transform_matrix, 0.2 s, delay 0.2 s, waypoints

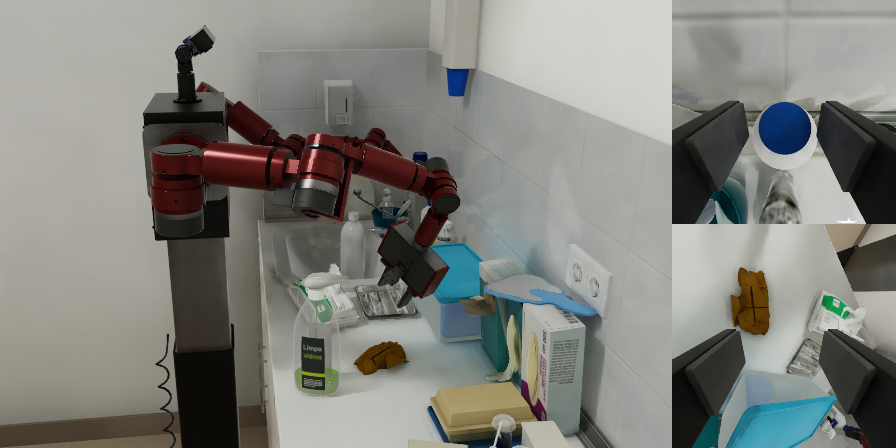R 456 -395 188, -27 39 -88, -51 72 47, 57. L 723 272 183, 67 1 -74, 1 -100 0, 50. Camera 138 -1767 859, 13 93 -34, 99 -13 0
right matrix: -0.818 -0.510 -0.267 0.456 -0.576 0.721 0.385 -0.395 -0.004 0.469 -0.883 0.188; gripper: 0.057
left matrix: 0.741 0.010 0.671 0.723 0.004 -1.000 0.010 0.272 0.671 -0.005 -0.741 0.183; gripper: 0.050

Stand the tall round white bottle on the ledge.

right matrix: -0.818 -0.510 -0.267 0.456 -0.576 0.721 0.385 -0.395 -0.003 0.469 -0.883 0.188
left matrix: 0.744 0.011 0.668 0.698 0.010 -1.000 0.005 0.278 0.668 0.003 -0.744 0.207
